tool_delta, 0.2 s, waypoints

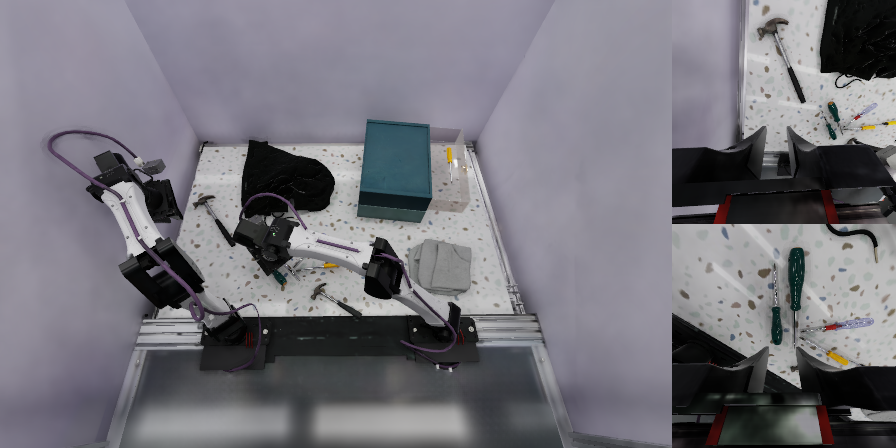R -178 865 353, -26 92 30, 75 0 66, 44. L -468 761 455, 1 91 42, 97 -11 20, 30. Camera 964, 0 87 49, 100 0 0

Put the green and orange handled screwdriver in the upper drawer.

R503485509500502500501
